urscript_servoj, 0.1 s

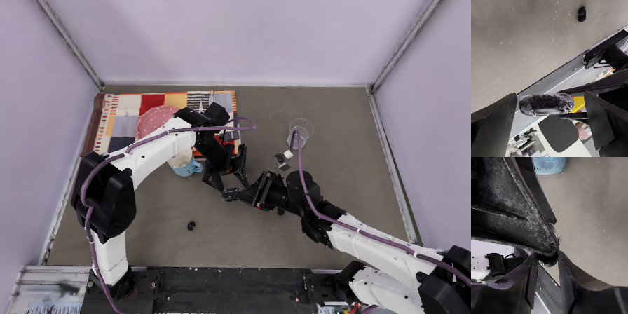R joints 38 74 26 22 -18 59, 228 -23 133, 48 78 -41, 12 -52 -85, 25. L joints -34 118 96 -62 36 -29, 261 1 123, -26 -53 -81, -2 -83 55, 81. Camera 12 -10 801, 45 1 -89, 1 -100 0
servoj([0.6660, 1.2851, 0.4609, 0.3829, -0.3060, 1.0222]) # right
rq_move(183) # right
servoj([-0.5875, 2.0575, 1.6689, -1.0804, 0.6227, -0.5149]) # left
rq_move(22) # left

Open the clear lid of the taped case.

rq_move(228) # right
servoj([-0.5875, 2.0585, 1.6694, -1.0804, 0.6227, -0.5149]) # left
rq_move(31) # left
